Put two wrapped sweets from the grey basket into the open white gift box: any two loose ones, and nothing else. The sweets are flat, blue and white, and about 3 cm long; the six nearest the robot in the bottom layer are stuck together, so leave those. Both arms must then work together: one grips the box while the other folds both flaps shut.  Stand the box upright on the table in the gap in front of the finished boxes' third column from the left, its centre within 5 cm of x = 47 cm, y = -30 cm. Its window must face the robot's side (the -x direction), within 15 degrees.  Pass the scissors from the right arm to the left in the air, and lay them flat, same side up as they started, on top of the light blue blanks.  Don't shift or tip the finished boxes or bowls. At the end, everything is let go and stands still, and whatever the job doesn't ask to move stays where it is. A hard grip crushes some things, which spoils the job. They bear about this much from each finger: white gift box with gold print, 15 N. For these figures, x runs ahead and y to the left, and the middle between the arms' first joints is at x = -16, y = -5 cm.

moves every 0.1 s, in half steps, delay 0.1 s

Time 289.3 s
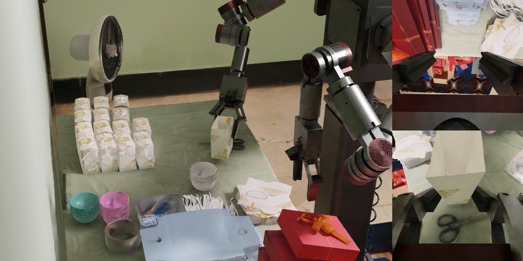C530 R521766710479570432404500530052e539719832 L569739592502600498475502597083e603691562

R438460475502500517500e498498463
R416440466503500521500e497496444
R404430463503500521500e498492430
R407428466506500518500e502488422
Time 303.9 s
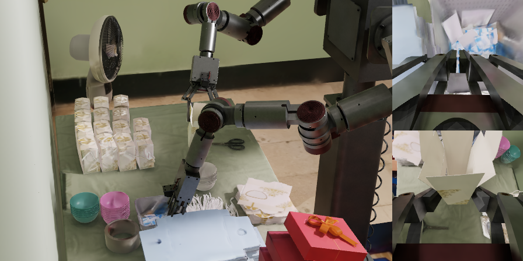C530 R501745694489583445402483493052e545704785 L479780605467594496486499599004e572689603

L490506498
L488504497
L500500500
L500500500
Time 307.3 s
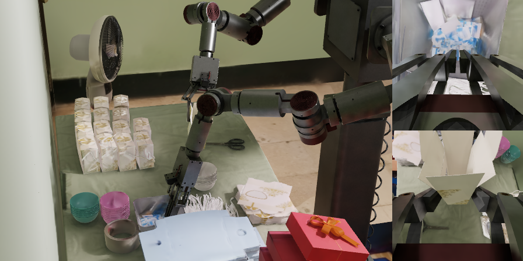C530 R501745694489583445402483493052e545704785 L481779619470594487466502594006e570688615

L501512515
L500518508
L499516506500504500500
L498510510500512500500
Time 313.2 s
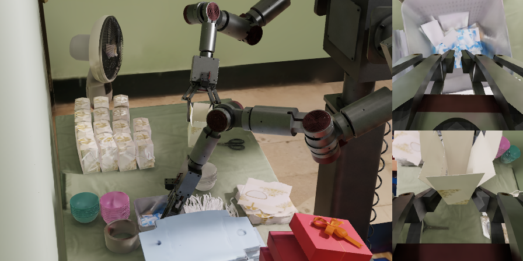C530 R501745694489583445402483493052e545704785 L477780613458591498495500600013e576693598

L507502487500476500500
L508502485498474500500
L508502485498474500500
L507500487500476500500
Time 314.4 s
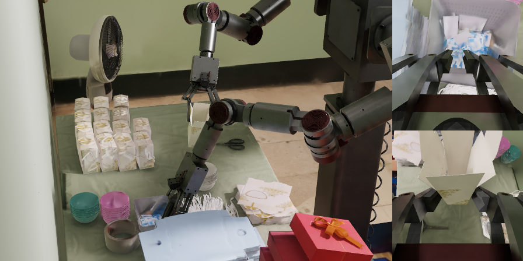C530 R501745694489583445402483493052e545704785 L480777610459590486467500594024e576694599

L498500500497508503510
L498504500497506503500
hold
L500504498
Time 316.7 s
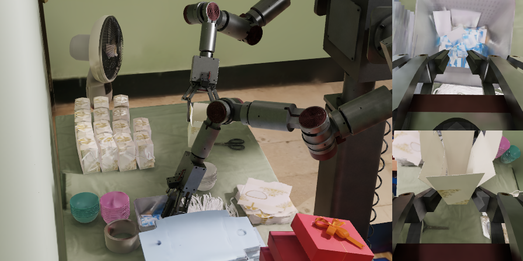C530 R501745694489583445402483493052e545704785 L479779614461591487469500595036e574694604

L499500506
L499500506500498498500
L499500506
L498498508
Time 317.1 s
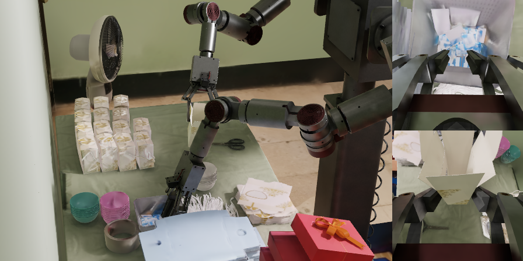C530 R501745694489583445402483493052e545704785 L479779614462592487467500595036e573693606

L499498506500498498500
L499500506
L498498508
L501502504
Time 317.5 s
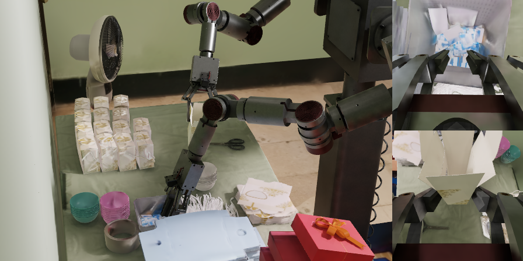C530 R501745694489583445402483493052e545704785 L479779616463592487466500594036e572692608

L501502502
L500504502
L499504504500500498500
L501502504
L499498504
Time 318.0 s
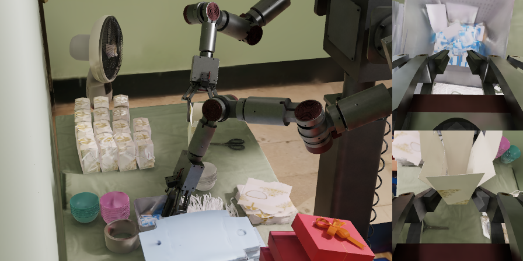C530 R501745694489583445402483493052e545704785 L479780616464592487466501594036e572692609

hold
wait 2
L498502500
L496502499
L496506501
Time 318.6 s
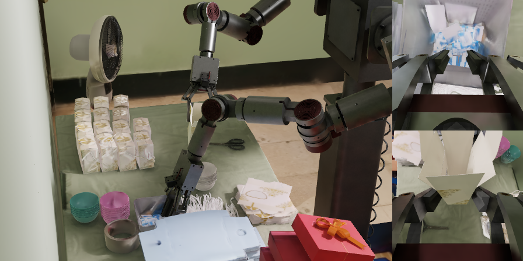C530 R501745694489583445402483493052e545704785 L479780616464592487466501594036e572692610

L496508501
L498510501
L500512502500502500500
L500508502500506500505
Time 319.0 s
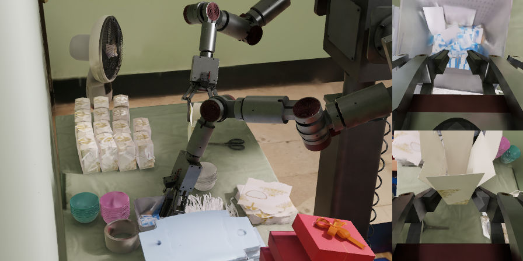C530 R501745694489583445402483493052e545704785 L477781616463592487467500594036e571691611

L499504504500510500505
L500504502500510500506
L500504502500510498500
L500502502500508498500
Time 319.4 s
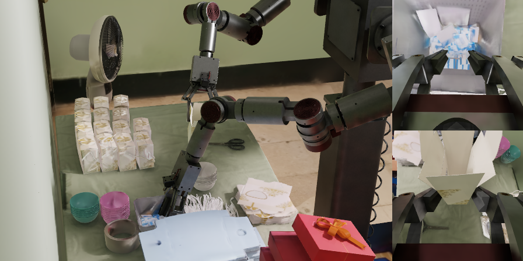C530 R501745694489583445402483493052e545704785 L477781618462592489474501597043e572692611

L500498502502506500500
L500486500
L501480494
L501484488
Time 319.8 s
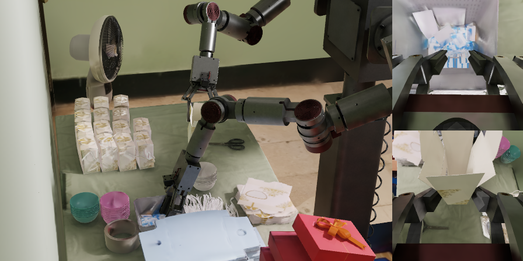C530 R501745694489583445402483493052e545704785 L477780618463592492478500598044e572692609

L504492484500498502500
L504494482
L505496481498498500495
L504500482498496500495
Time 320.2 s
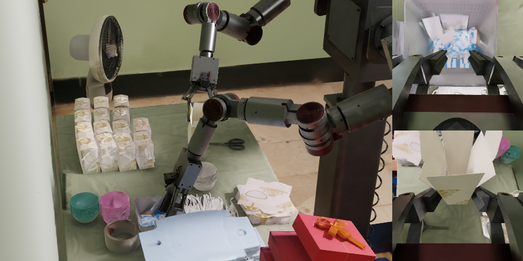C530 R501745694489583445402483493052e545704785 L477777617461592492478500597044e573691605

L503500488
L503500488
L503500488
L502500490
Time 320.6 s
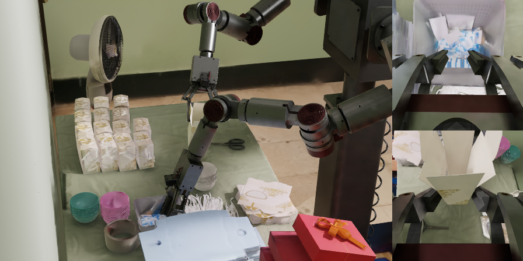C530 R501745694489583445402483493052e545704785 L478777614462592490476500597040e573692604

L502500492500498500500
L502500492
L504500493
L502500492500498502500
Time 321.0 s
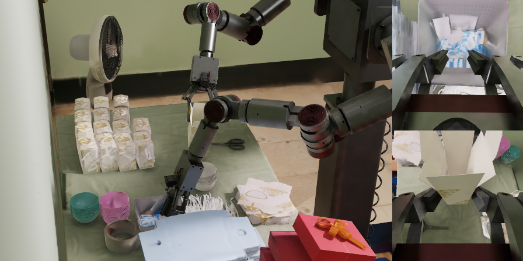C530 R501745694489583445402483493052e545704785 L479777612462592490475500597040e573692602

L502502492
L504502493
L502500492
L502500492
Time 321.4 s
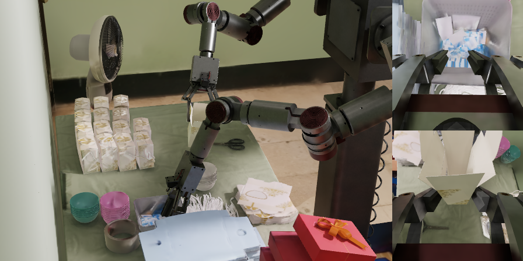C530 R501745694489583445402483493052e545704785 L479777611461591490475500597040e574692601

L501502494
L501502494
L501502496
L501504496500498500500
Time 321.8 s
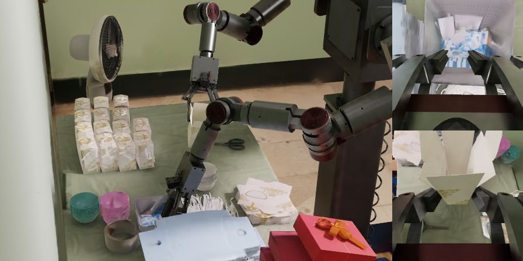C530 R501745694489583445402483493052e545704785 L479777610461592489474500597040e574692600

L500506498
L500506498
L501506496
L501504496
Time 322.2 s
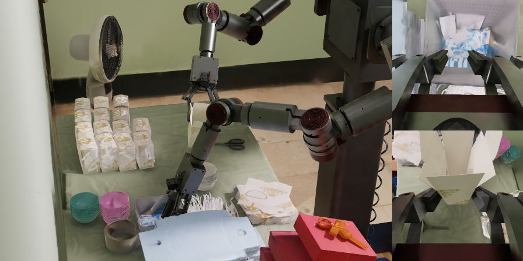C530 R501745694489583445402483493052e545704785 L479778610461591489474500596040e575693600

hold
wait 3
L498502501500504502500
L497502503499510504500
L498502501499514504494
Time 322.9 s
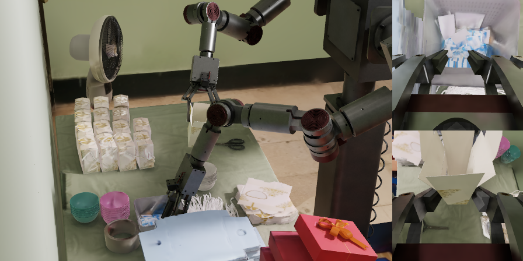C530 R501745694489583445402483493052e545704785 L479778610460591490476500597040e575693599

L498502500499514506494
L498502500499510504500
L500504498499510504500
L496500499499510504500
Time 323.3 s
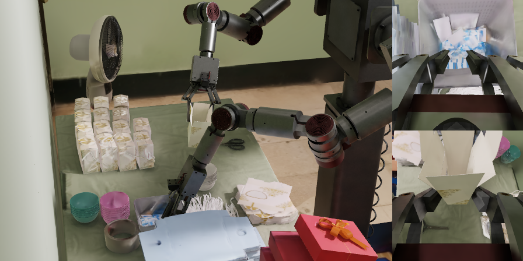C530 R501745694489583445402483493052e545704785 L479779611456590493485500599035e577695596

L500502498500506502500
hold
hold
hold
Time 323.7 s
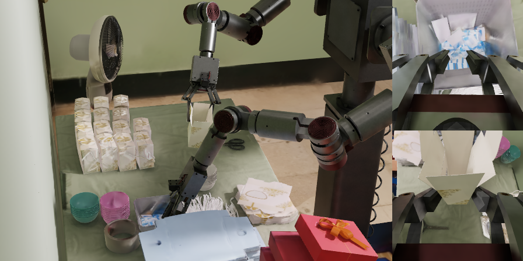C530 R501745694489583445402483493052e545704785 L478779611455589494489501599035e579696594

hold
L499500498500500498500
L499500498501500494500
L498496500502500492500
L498496501502500490500
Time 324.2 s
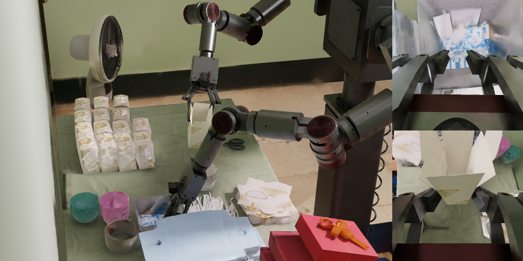C530 R501745694489583445402483493052e545704785 L479780609458590495489501599035e578695595

L498498501502500492500
L497500503
L499504504500500498500
L500506502
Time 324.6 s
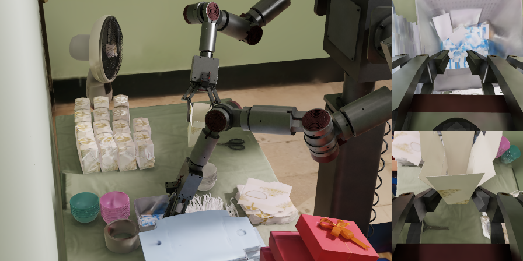C530 R501745694489583445402483493052e545704785 L479780609461592495489500599035e575693599

L500504502
L500504500
hold
hold
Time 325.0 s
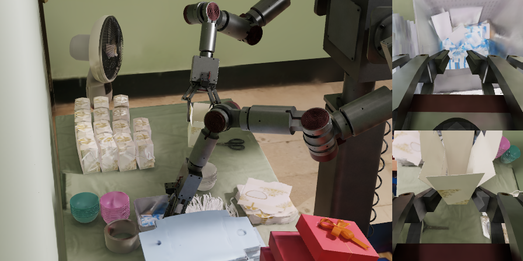C530 R501745694489583445402483493052e545704785 L479780610462592495488500599035e575692599

hold
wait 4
L500498502
L497498503
L497498503500500500504
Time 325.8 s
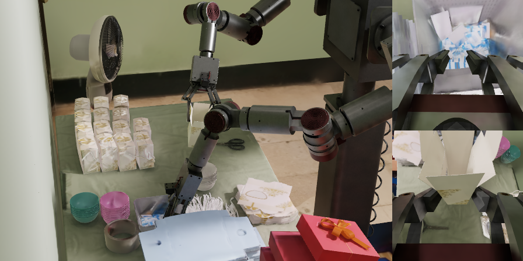C530 R501745694489583445402483493052e545704785 L479781610462592495489500599035e575692600

L497498505
L499502504
L499504504
hold
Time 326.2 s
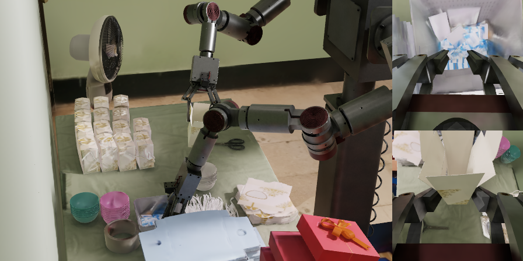C530 R501745694489583445402483493052e545704785 L478781610462592496489500599038e574692601

L500502500
L500504500
L500506500
L500506500
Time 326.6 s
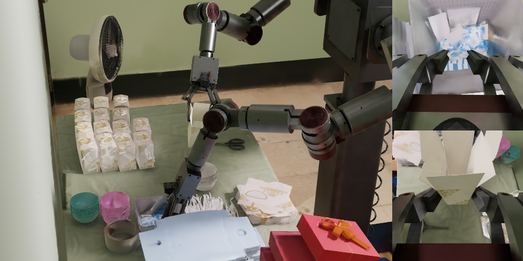C530 R501745694489583445402483493052e545704785 L478781611462592495489500599038e574692601

hold
L500502500
L500504502
L500504502
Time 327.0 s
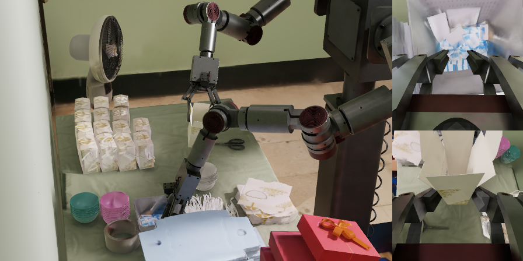C530 R501745694489583445402483493052e545704785 L477781611461592496489500599038e574692602

L500504500
hold
hold
hold
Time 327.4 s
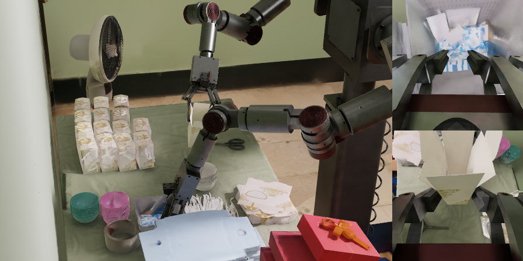C530 R501745694489583445402483493052e545704785 L477782611461592496489500599038e574692602

hold
L500500500500500500494
L500500500500500500494
L502500500500500500489
L502500500500498500489
L500502498500498500489
